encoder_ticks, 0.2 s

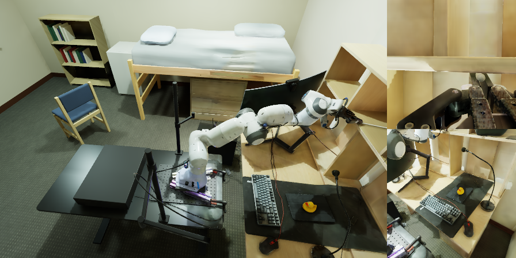R joints 7 50 20 -48 -86 141 76, 932 199 502, 91 -27 -30, 28 96 -1, 8. Camera 50 -756 1233, -7 73 -68, 99 10 0
2131,2615,2274,1503,1073,3655,2913,8

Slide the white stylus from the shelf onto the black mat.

2133,2626,2276,1518,1080,3649,2902,0
